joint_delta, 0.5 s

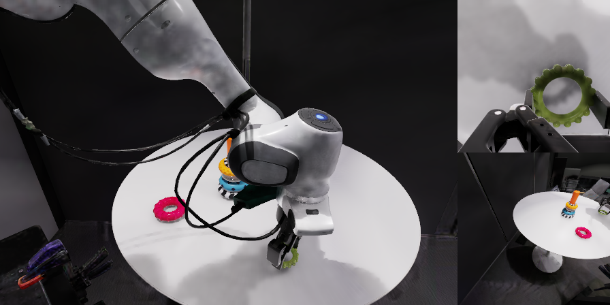R joints -7 43 -20 -106 35 141 36, 565 -257 29, 3 12 -99, 100 9 4, 65. Camera 175 -494 537, 60 64 -48, 72 -69 -2

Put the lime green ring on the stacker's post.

R615358448460409405640478
